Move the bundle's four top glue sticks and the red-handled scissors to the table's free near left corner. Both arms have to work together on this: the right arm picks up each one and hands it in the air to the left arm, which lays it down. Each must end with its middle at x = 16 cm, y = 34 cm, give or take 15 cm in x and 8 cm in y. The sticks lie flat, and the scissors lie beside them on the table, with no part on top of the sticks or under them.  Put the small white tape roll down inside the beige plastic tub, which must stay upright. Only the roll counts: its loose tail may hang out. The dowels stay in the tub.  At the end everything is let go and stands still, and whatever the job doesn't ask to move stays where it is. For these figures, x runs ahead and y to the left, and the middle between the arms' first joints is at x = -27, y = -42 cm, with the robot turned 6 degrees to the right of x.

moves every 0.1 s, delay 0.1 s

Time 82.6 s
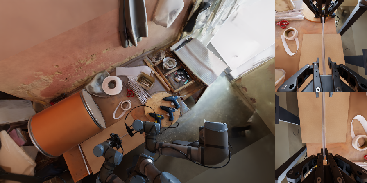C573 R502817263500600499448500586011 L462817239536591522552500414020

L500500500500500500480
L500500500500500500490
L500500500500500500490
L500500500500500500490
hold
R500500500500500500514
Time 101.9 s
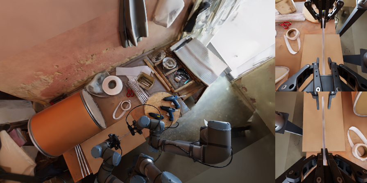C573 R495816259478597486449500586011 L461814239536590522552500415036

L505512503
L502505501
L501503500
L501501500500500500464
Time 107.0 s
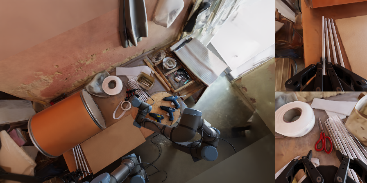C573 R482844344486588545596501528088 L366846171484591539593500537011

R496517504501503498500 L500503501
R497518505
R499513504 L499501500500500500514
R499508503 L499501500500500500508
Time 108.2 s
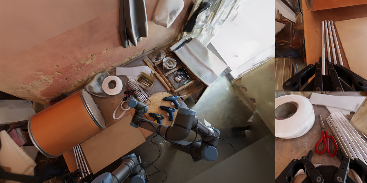C573 R478850345488588546597500526088 L366840170485591539593500537019

R497500499 L501484496
L501487497
L501493498
L500496499
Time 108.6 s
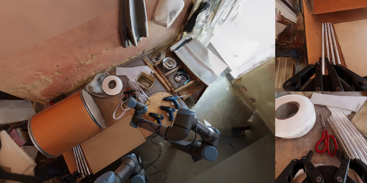C573 R477850345488588546597500526088 L366836169484591539593500537019

hold
hold
R501499503500503500500 L509495504500503500500
R503498506500506500500 L518491508500506500500
R504498509500507500500 L531487513500509500500
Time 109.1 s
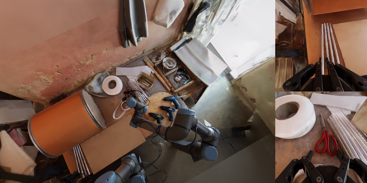C573 R477849345489588546597500523088 L369834170486591540594500534019

R504499510500505500500 L536486515500511500500
R502500511 L539484516500512500500
R500501511 L539484516500512500500
R500501509 L539484517500511500527
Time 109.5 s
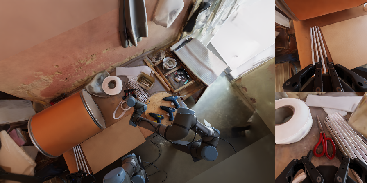C573 R478849349491588547598500519088 L382828176492591542598500520019

R500501507 L539485517500512500527
R500500504 L539485517500512500527
R500500502 L539485516500512500515
R501500501500501500460 L539485517500512500500
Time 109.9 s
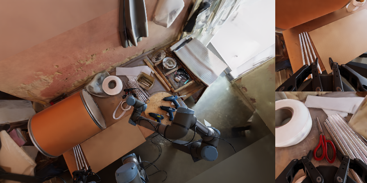C573 R478850350491588547598500519088 L398822183499590543600500503046

R501500501500501500460 L539485518500512500500
R501500501500500500460 L539486520500513500500
R500500500500500500460 L538487520500513499500
R499493500500500500460 L537488522501514499500
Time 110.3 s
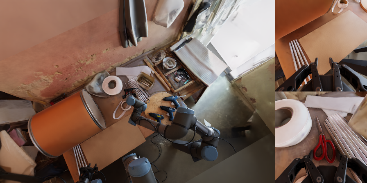C573 R478850351491588546598500519082 L410817189505590543599500489046

R499486500500500500460 L537488523501514499500
R497473499 L536489525502514499500
R496463499 L535490526502514499500
R496455487500494501490 L534492528502515498500
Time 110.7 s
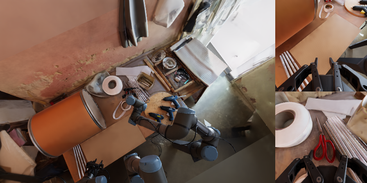C573 R477843350492588546598499519082 L423813198514589543596499472046

R498453477500489501490 L534492530502515498500
R503464456500479500490 L533493531502515498500
R507476445500474500490 L531492531502515499500
R510485435500469500490 L529494533503516498500
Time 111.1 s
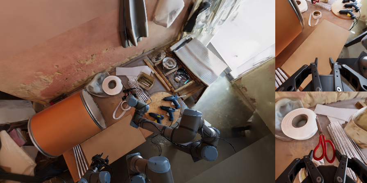C573 R478831337482588543592499540082 L435810209524588542589498454046

R510485436500469501490 L529495534503516498500
R510486435500469501490 L528496535503516497500
R510486436500469501490 L528495535503516497500
R510487435500469501490 L527496535503516497500
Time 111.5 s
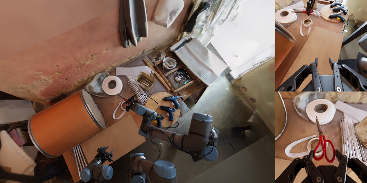C573 R482826313466588532569500572082 L446808222535585539577497436046

R511487435501469501490 L528496534503515497500
R511487435500469501490 L528496534503515497500
R511486435500469500490 L528496534503516497500
R511487436500470500490 L528496535503516498500
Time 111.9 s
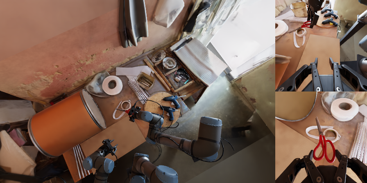C573 R487822290456588517536500593082 L456807234545582534563497422046

R511487437501470500490 L528496535503516498500
R510489444500474501490 L526496534503515497500
R508490450500476501490 L525496533503515497500
R507492461500482500490 L518498523502511498500
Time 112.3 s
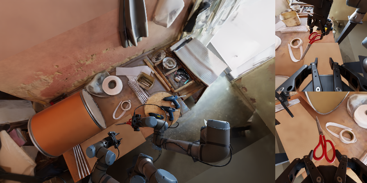C573 R491819269453588501503500600082 L465805247554579527546499411046

R506493468500484500490 L512498514502507499500
R504495479500490500490 L504500505
R503497485500493500490 L502500502
R501497493
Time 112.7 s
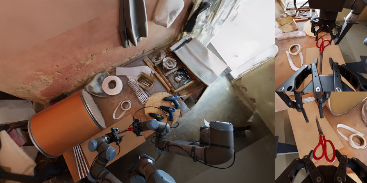C573 R492817260453588494487500599082 L468805251556579525541500409046

R501498496
R500498499
R500498499
hold
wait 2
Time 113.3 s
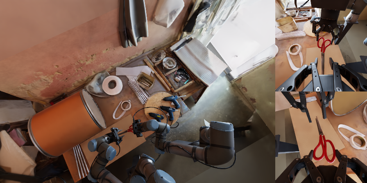C573 R493817259454588494486500599082 L468805250556579525541500409046

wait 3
L504505502
L508511504
L512515506
L512516506
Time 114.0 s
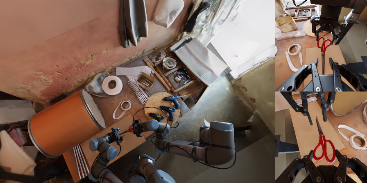C573 R493817259454588494486500599082 L471808252556579525541500409046

L512516506
L512516506500501500500
L509512505
L507509504
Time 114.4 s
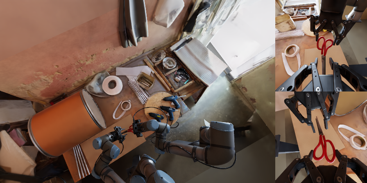C573 R493817259454588494486500599082 L475814254556579525540500408046

L503504502
L502502501
L500500500500500500460
L500500500500500500460
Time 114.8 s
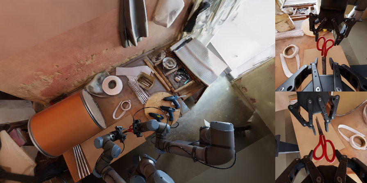C573 R493817259454588494486500599082 L475815254556579525540500408046

L500500500500500500460
L500500500500500500469
L500500501500500500484
L500500501500500500484
